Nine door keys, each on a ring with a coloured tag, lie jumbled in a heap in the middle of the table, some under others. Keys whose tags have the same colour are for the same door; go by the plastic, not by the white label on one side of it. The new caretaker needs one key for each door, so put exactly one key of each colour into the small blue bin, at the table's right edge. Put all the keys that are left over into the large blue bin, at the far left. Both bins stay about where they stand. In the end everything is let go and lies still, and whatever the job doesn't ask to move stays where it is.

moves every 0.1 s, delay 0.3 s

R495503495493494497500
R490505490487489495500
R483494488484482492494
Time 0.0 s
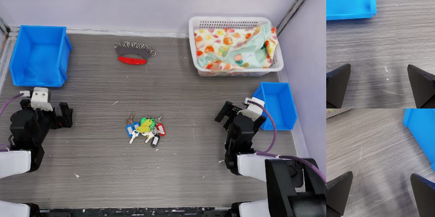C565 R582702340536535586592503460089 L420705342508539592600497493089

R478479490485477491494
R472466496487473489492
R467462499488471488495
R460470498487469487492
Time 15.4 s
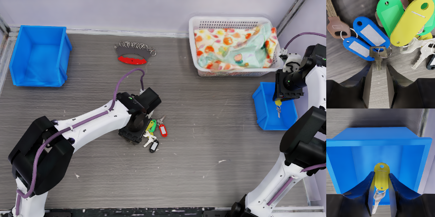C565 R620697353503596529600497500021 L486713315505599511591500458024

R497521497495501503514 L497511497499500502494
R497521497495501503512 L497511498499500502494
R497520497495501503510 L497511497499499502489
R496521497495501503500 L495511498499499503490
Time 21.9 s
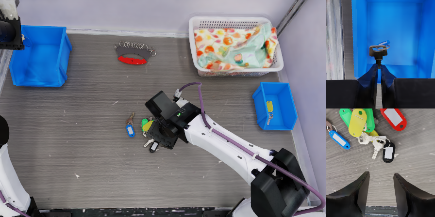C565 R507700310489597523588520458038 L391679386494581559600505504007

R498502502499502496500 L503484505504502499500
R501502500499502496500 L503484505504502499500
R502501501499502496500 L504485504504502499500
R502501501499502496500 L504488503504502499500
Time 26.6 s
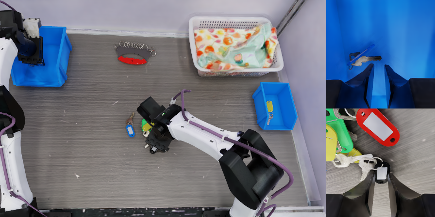C565 R507712309498599515588509453021 L394709391500589546600500501019

R496487501504500504500 L498456503508500502500
R494476504507500507500 L498437505512500502500
R493462506510500510500 L498418505516500503500
R491449508513500512500 L498406504519500503500
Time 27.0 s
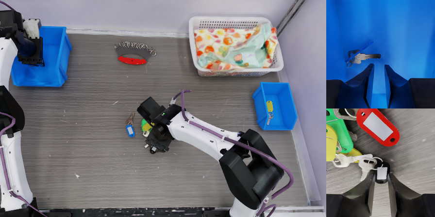C565 R507712309498599515588509453021 L394708390500589545600499501019

R490440508514500514500 L498417503517500503500
R491440507514500514500 L499435501513500503500
R494451505511500511500 L499464500508500502500
R495460502509500509500 L499483500504500501500
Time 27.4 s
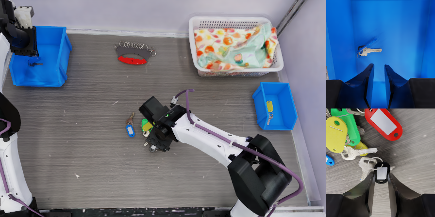C565 R507706310492598521587517453021 L393691392498584555600502502019

R497472501506500506500 L499490499
R497478500505500505500 L499490499
R498481500504500504500 L499490499
R497482500504500504500 L499490499
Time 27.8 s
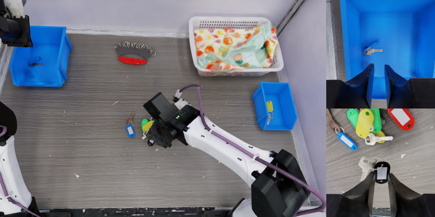C565 R505695312484594529585528455021 L393681392497579561600503502019

R498482500504500504500 L499490499
R498482500504500504500 L499489500
R498483501504500504500 L499490502
R499489500502500502500 L499495503
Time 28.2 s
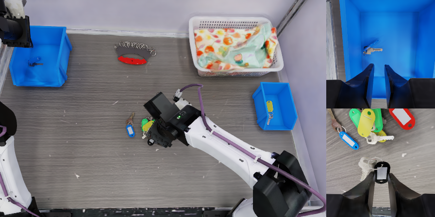C565 R505694312483594530585529456021 L393681391497580560600503502019

R499497500 L498500503
L499503502
L499503501
L500503501
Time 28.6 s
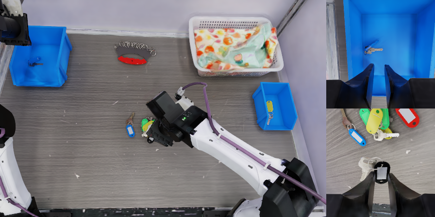C565 R505690312480592534584534457021 L393677392496578563600503502019

L500504500
L500504500
L500504500
L500502500
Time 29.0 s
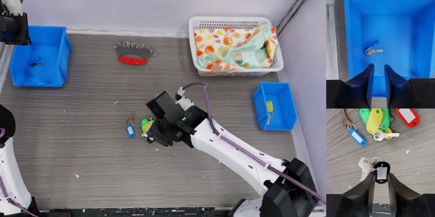C565 R505690312480592534583534457021 L393677392496577563600503502019

L500502500
L500503500
R499498501 L500502500
R499498501 L500502500
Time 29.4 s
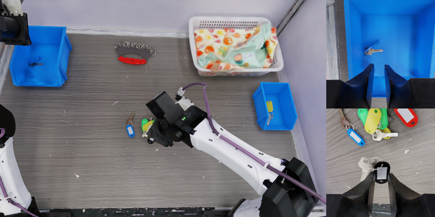C565 R505690312481592533584533456021 L393677392496578563600503502019

L500502500
L500502500
L500502500
L500502500
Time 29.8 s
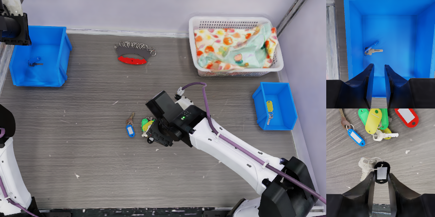C565 R505690312481592533584533456021 L393677392496578563600503502019

L500502500
R515496499500496496500 L507497491496503500500
R530493499500492492500 L514492483492506501500
R551482504501488489500 L529479477492510502500
R566470510503486488500 L543471474493514503500
R574459515505486489500 L562480467493517504500
R574456515506484489500 L573483460493519505500
R573461513506483488500 L577484452494519505506
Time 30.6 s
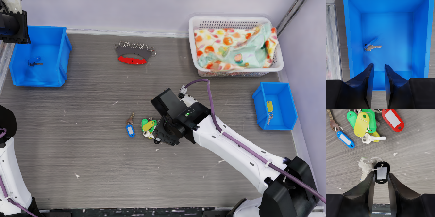C565 R513690313486594530588526460021 L396672390498579562600505498019

R573467513505483487500 L576480453497519505506
R574472513505483487500 L573489454497518505506
R574472515505483487500 L570500457496517504500
R575474517506483487500 L569511458495516504500
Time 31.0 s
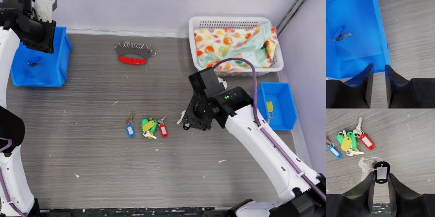C565 R538676322493593536593519469021 L423671377508585552597506475024

R574476519507483487500 L569516459495515504500
R575482521507483486500 L569517458495515504500
R575487522507483486500 L569515458496515503500
R575493524506483486500 L568514457496514502506
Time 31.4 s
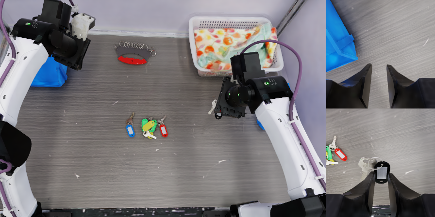C565 R559669328499592539597511476021 L444673365513589544590508458025

R575496527507483486500 L567515457495513502506
R576496532508484486500 L567515458496513502506
R577494535510484485500 L568520458495513503500
R575503533509486486500 L565533458493513504500
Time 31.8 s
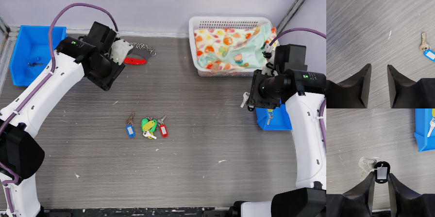C565 R586666334507590544599499486021 L470681350518592534578508438031

R572512530508487487500 L563543459491513506500
R552526522500491494500 L546544468490509507500
R534533518494494501500 L532538476491505508500
R517527517494496503500 L516527485492501507500
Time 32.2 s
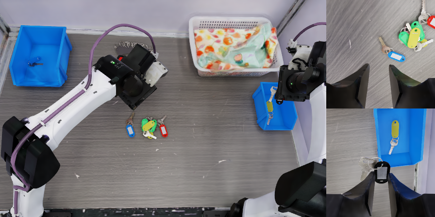C565 R610668340513587548599489493021 L493688336520594526565507425033

R509520513497497503500 L506520490493499507500
R502509505499497502500 L500514493494498506500
R502500503 L499512494495498505500
R502497502502498500500 L496509494496498504500
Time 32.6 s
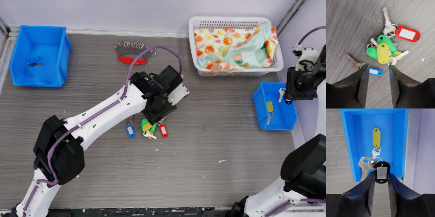C565 R619678345511590542599489497021 L503697331518597519559505420033

R502498502 L495507493496498504500
L495505493497499504500
L495505493497499503500
L495504494497499503500
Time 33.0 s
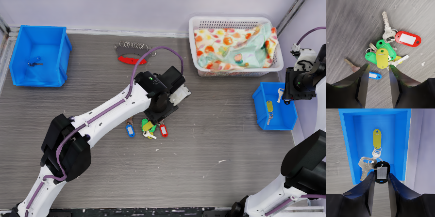C565 R619679346511591541599490497021 L504700331516597518560505420033

L495504494497499503500
L495504494497499503500
L497504495498499503500
L499503497
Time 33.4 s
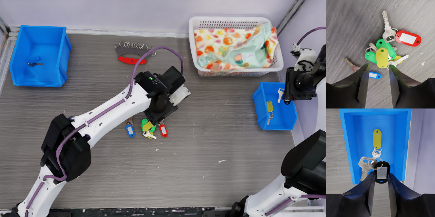C565 R619679346510590541599490498021 L504700331515597517560505420033

hold
hold
L500498501
L500498501
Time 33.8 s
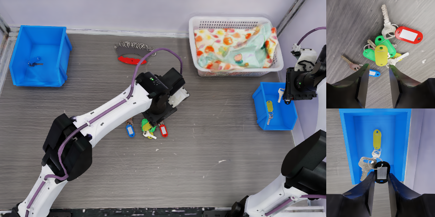C565 R619679346509590542600490499021 L503701329512598515561504421033

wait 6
R499511500497500501500 L498506502505498505500
R500521502495500503500 L497513503509495510500
R500537503491500505500 L497520499507496511500
R500551504488500506500 L499527495503498509500
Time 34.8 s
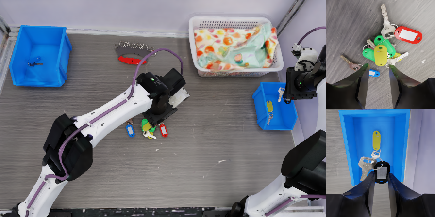C565 R619679346510590543599490499021 L503701330511598516561505421033

R499553502487500507500 L497530496499499507500
R498547501489500506500 L494530498497499506500
R498535500492500504500 L494525499497499505500
R498528500494500503500 L495520499498499504500
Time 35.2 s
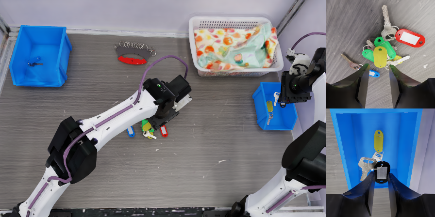C565 R619690346505594534600494500021 L503703329504598521561514422033

R498521501495500503500 L496515500499499503500
R498519500495500503500 L496512500
R498514499496500502500 L497511500
R498506500 L497510500
